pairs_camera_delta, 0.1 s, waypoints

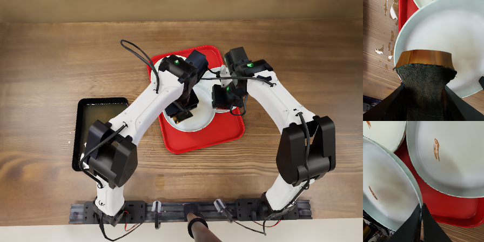R 116 -52 859, -35 31 88, 93 8 35, 3. L -5 -35 812, -1 32 95, 90 -41 15, 46. Camera 894, 0 -30 -95

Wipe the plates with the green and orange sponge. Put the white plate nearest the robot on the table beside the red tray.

R: position x=+0 y=+1 z=+0 rotation rx=-0.4 ry=+0.1 rz=-0.2 grip=-3 | L: position x=+7 y=-4 z=-3 rotation rx=+0.4 ry=+0.4 rz=-0.4 grip=-5
